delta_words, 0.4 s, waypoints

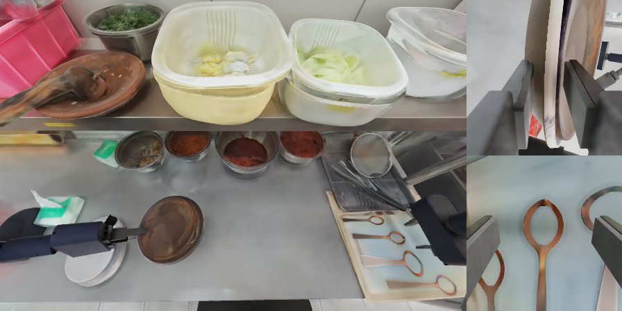R 583 581 75, 31 95 0, -1 0 -100, 58. L -261 531 75, 93 33 18, 31 -94 13, 19. Camera 665, 0 84 54, 100 -1 0

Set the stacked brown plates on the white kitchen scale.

R close 1 L left 80 up 42 near 24 tipaway 3 close 19
